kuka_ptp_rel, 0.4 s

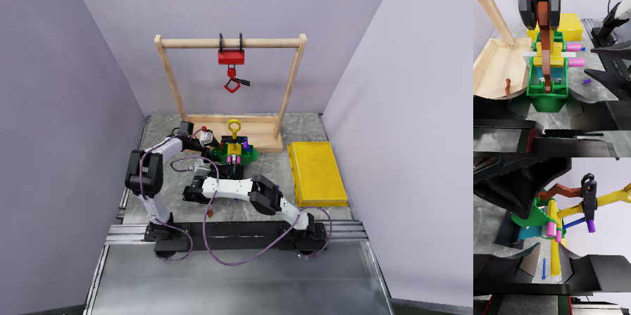R joints 76 134 114 -92 81 50, 246 31 185, 95 -29 -15, 0 -47 88, 41. L joints -13 104 67 -20 75 56, 342 76 160, -6 -97 -23, -100 6 0, 70. Camera -184 0 968, 53 -1 -85, -1 -100 0

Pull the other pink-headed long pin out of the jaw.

R: PTP_REL {A1 -0.84, A2 -2.53, A3 -4.18, A4 8.87, A5 0.32, A6 -7.52}
R: GRIP(41.6)
L: GRIP(28.3)
